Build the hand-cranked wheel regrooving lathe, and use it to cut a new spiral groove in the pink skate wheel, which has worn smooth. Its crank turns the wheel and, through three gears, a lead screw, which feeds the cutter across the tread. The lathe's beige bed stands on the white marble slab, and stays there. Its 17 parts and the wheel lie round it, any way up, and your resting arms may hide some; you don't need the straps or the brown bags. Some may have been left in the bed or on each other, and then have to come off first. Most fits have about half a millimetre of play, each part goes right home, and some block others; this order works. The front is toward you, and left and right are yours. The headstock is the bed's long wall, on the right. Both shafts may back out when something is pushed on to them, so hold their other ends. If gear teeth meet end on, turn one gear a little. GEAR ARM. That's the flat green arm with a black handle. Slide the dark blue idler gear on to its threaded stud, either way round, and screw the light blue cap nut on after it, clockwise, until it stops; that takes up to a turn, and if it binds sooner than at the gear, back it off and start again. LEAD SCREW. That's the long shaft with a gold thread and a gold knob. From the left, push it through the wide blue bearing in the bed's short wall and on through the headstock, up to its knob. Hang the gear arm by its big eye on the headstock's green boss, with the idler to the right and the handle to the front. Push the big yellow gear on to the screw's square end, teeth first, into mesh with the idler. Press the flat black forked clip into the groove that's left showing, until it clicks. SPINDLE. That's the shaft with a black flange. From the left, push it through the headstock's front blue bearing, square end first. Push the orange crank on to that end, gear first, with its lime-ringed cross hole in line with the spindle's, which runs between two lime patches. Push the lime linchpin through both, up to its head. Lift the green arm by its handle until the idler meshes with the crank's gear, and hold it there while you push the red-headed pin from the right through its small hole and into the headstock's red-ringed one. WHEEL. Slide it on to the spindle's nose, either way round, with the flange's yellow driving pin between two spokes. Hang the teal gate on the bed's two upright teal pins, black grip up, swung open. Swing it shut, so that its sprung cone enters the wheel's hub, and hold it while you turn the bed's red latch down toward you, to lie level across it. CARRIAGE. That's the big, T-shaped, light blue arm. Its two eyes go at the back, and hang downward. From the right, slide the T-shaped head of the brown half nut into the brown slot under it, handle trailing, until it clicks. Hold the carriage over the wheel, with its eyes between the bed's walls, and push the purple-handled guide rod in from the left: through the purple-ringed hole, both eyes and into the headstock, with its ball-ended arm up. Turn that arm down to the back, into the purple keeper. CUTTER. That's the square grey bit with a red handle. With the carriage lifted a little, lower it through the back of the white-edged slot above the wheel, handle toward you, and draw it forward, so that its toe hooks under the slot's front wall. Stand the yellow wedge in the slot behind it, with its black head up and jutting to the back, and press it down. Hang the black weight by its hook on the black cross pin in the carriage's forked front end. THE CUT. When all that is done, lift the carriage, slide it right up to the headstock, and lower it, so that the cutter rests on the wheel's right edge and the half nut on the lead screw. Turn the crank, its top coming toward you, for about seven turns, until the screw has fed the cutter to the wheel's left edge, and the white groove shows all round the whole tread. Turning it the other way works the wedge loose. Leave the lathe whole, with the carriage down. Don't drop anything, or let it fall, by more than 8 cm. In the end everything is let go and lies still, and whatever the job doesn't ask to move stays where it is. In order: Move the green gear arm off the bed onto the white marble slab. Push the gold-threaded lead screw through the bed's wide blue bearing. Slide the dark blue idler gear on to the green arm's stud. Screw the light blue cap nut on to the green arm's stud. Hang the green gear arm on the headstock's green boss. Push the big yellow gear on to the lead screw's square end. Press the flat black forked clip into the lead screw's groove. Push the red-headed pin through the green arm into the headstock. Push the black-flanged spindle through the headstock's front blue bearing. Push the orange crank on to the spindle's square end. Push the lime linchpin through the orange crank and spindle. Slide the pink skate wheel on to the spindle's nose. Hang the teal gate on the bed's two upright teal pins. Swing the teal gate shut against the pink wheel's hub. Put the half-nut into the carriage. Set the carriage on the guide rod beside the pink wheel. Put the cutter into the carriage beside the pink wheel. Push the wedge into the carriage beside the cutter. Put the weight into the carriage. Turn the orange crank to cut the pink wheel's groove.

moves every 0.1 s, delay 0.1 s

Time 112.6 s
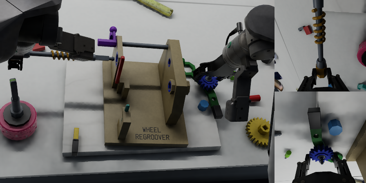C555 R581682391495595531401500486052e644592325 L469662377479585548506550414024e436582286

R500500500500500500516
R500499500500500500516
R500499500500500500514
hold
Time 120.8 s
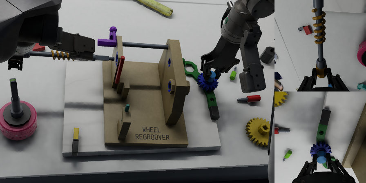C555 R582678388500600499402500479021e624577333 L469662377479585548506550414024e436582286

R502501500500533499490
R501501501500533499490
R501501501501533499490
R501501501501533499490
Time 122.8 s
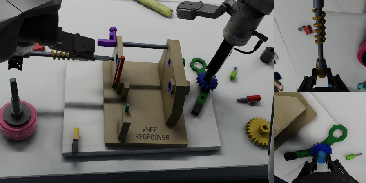C555 R581679389499600500555501583021e629586331 L469662377479585548506550414024e436582286

R502501500
R502501500
R502501500
R502501500
R502501500
R502501500
R502501500
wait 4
R502501491
R503501482500501499490
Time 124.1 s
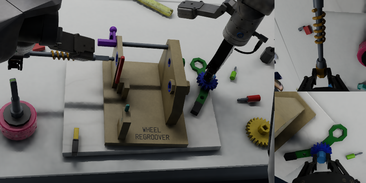C555 R581679389499600500557501582021e630584331 L469662377479585548506550414024e436582286

R503500476e511483496
R503500475499501499490
R503500477
R502500477499501500490
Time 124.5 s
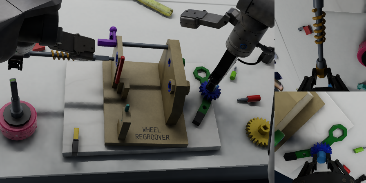C555 R582679381500600500559500581021e634580330 L469662377479585548506550414024e436582286

R500500485499501500516
R499500493499500500516
R499500498500499500514e496489501
R497498500e496489501
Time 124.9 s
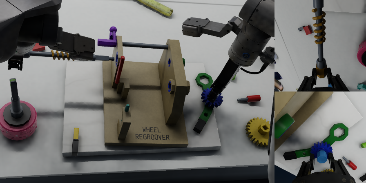C555 R583679376500600499559500580034e636578329 L469662377479585548506550414024e436582286

R498489502
R497483501
R497478499500501502500
R497476497500502502500e499474497
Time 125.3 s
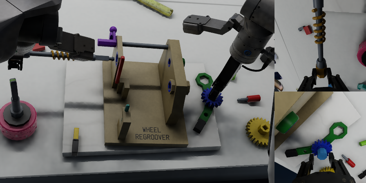C555 R583676376501600499559500581035e636575329 L469662377479585548506550414024e436582286

R494483488500496500500e495471497
R494490480501490496500
R492497477501476494500
R493500482501465492500
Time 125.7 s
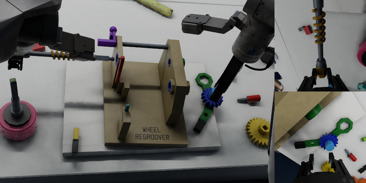C555 R581671370503600500550499586035e634567328 L469662377479585548506550414024e436582287

R491501480501461492500e470470501 L512500500
R491502479502460491500e471471499 L524500501
R492503478502460491500 L534501502
R491505478502460491500 L534501502
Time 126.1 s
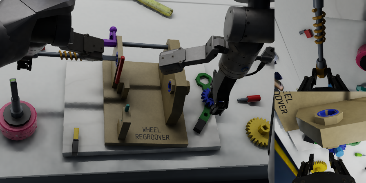C555 R577672363513599507496493600035e625558328 L475661377479585548506550414024e439583290

R493507479502460491500 L533501502
R493508480501460490500e485496501 L532501503
R497509484502461490500e490502502 L524501502
R495512484500462492500 L517501501
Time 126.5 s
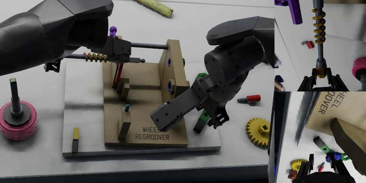C555 R573674357517596522441493580035e616554328 L488661378479585548506550414024e444584297

R500511489500468492500 L509501501
R504507496501476493500e496502501 L507501501
R505503499501488496500e508508503 L506500500
R504503495499498498500 L507500500
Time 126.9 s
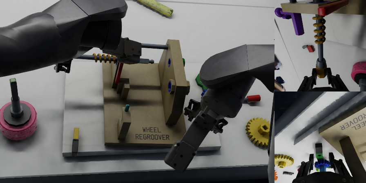C555 R572678355515594531413498550035e613554328 L492662378479585548506550414024e447584300

R503501497 L505501500
R503500498e504502501 L502501500e503497503
R503500498e505502500 Le502496502
R503501498
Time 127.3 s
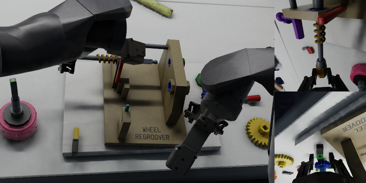C555 R572678354516594531413498549035e615556329 L493662378479585548506550413024e448584301

R502500498
hold
hold
hold
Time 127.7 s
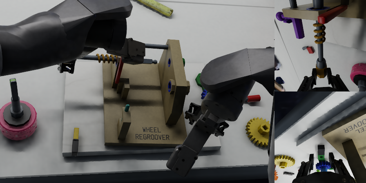C555 R572678353516594530413499549035e615556329 L493662378479585548506550414024e448583301

hold
hold
R501508505 L510500501
R502516509499501500500 L519500501
R504520508e509525507 L519500501
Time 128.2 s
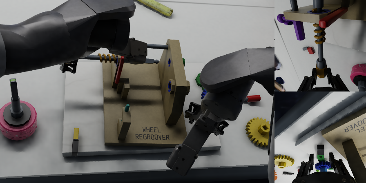C555 R572680355516594530413499549035e615558330 L495661379479585548506550414024e449583302

R504518506e513526507 L511501500e514483510
R502512500499501501464 L505500501e512481508
R500505498499501501464 L503498502
R499501499500500500477 L505499501
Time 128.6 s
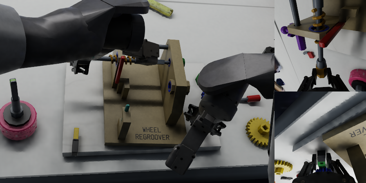C555 R574685357517594530413500550021e618565332 L500662379480585548506550413024e454579305

R499501499500500500482e510512501 L506500500
R499501499499500500482e510511501 L505500500e507494504
R499503497499501501482 Le505494503
hold
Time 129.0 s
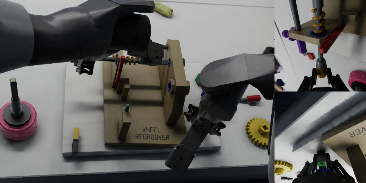C555 R574685357517594529413500550018e620567332 L502662379480585548506550413024e456578306

hold
hold
hold
R497492496501497510490 L511500501500499501490
R494482493503495520490 L522500502
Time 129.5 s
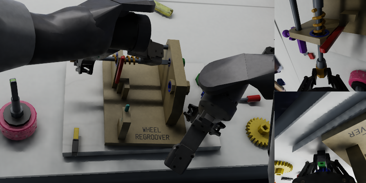C555 R573685357513594530413497549018e624567330 L503662379479585548507550413024e457576307

R504476492505493528490 L521499503
R510475494507491534490e608520444 L513499503
R521482492506493535490e609536422 L507500501
R523488492506494536490 L506499501
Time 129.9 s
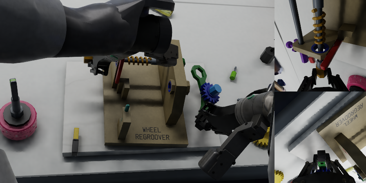C555 R572676354469588536417456536018e653569316 L510662380478585548506550414024e464573311

R523494494506494535490 L505500501
R523498497505494533490 L506500501
R519501499506494530490e513525474 L504500500e509489502
R515505498506494527490e502525497 Le509486501
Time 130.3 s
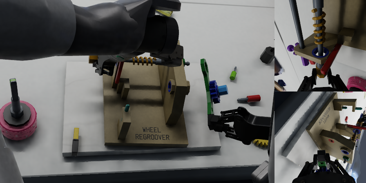C555 R576669351424554536450416522018e674580293 L512662380478585547507550414024e467571312

R508508495505493527490
R503510494505492526490
R498512495505492521490
R495514495504493516490e481540518 Le509486500
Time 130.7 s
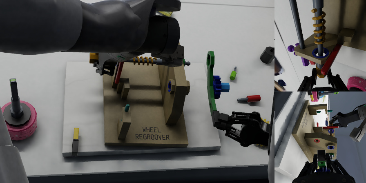C555 R577667351406513532490401510018e670590299 L512662380478585548506550414024e469568312

R497512495502495507490e491527504 Le509486500
R501511497 L499498502
R502506497
R501505497
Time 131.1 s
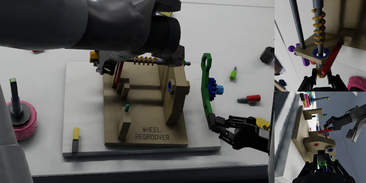C555 R575669351404501528502400508018e666599303 L512662380478585548505550414024e470565312

R502505497
R502505497
R502504499
R501502499
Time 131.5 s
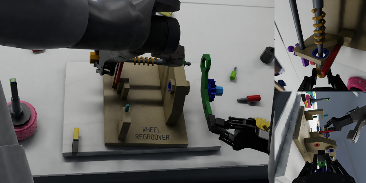C555 R576670350404502527500400508018e666599303 L512662380478585548506550414024e471565312

hold
hold
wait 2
L504500500
L508500500500500501490
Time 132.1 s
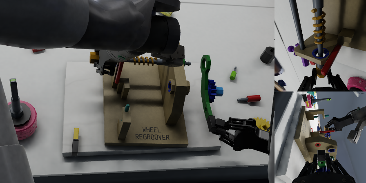C555 R576670350404503527499400507018e666599303 L512662380478585548506550414024e471564312

L510500501e516492503
L510500500e517488502
L508499501
L509500501
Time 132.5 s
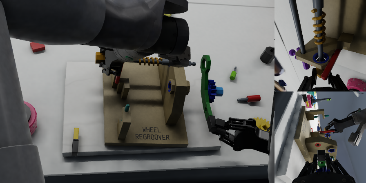C555 R576670350404503527499400507018e666599303 L516662380477585548506550414024e476562313

L510500500
L512500501e516492501
L512500501e514491501
L511500501
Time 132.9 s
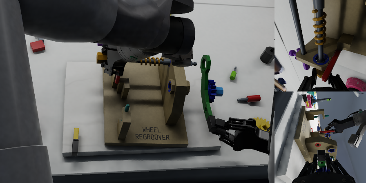C555 R576670350404503527499400507018e666599303 L517662380476585547507550413024e479561314

L504500500
L503500500
L502500500
L502500500
L502500500
L502500500
L502500500
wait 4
R492500500501500495490
R484499499501500491490
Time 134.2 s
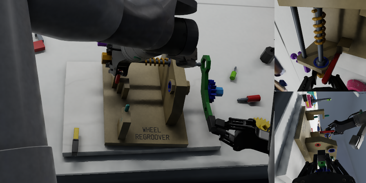C555 R575671350404504527497400507018e667598303 L519662380477585547506550414024e481560314

R480494499501499491490
R480494499501499490490
R485494500501499494490
R490493501501499498490
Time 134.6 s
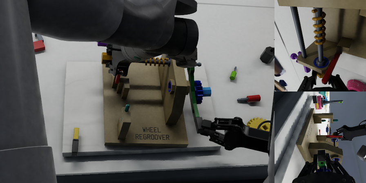C555 R568671349405518526483402507018e668594302 L519662380477585547506550414024e481560314

R493498501
R493498501
R495500500
R497501500
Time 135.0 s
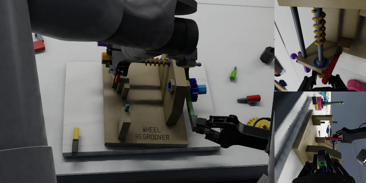C555 R566670349405519525482402506018e668594302 L519662380477585547506550414024e481560314

R498502500
R498503499
R496503499499500504490
R494502499499501508490
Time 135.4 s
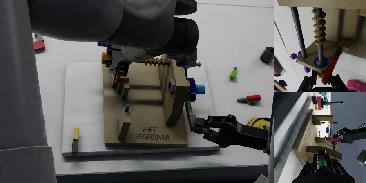C555 R565670349405518526483402506018e667595303 L519662380477585547506550414024e481560314

R494502498499501510490
R494502498499500510490
R493501499499500508490
R491500499499500505490e495512501
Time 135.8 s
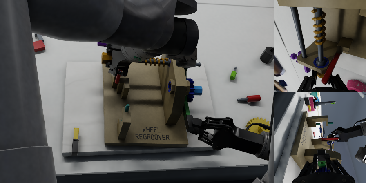C555 R563671349404506527496400507018e664600305 L519662380477585547506550414024e481560314

R495500499
hold
hold
hold
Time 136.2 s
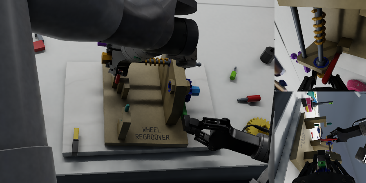C555 R562671349404503527499400507018e663602306 L519662380477585547506550414024e481560314

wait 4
R499500500500500500514
R499500500500500500510
R499500500500500500509
hold
R502507497501500490512
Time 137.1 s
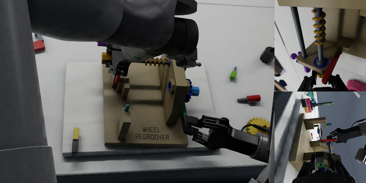C555 R561670349404503527499400507027e663602305 L519662380477585547506550414024e481560314

R502514494502500480512
R502507492502500483508
R501501490501500489500
R505499487501500495500
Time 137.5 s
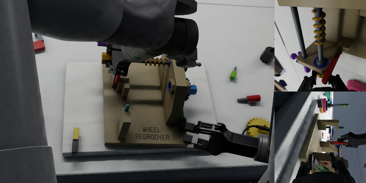C555 R561675346406523526478403506039e667597303 L519662380477585547506550414024e481560314

R509496486
R522491488499502501500
R533485492499503502500
R539491503506497485500
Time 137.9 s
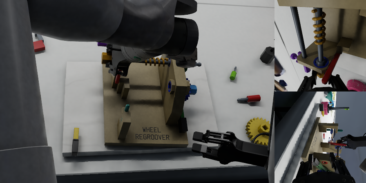C555 R567672340407524527476403506039e671593296 L519662380477585547506550414024e481560314

R540498511512490468500
R549492524516487464500
R558490530516487465500
R563494535516487465500
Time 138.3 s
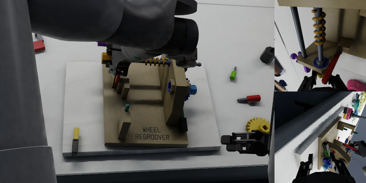C555 R586673343422559519438423486039e678584284 L519662380477585547506550414024e481560314

R562497535516486464500
R555504534516486463500
R548509530516485463500
R527512517512486470500
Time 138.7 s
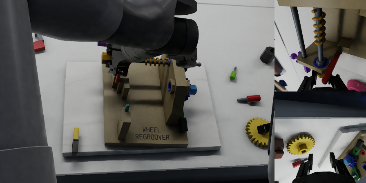C555 R611676355459589522414471458039e678582282 L519662380477585547506550414024e481560314

R512513509509490476500e494506518
R502509501504494487500e496507511
R497505496500498497500
R500502498
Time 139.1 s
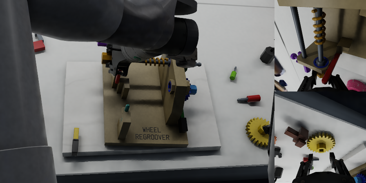C555 R616680359482594528416500446039e677583287 L519662380477585547506550414024e481560314

hold
hold
hold
R498508503
R496516505
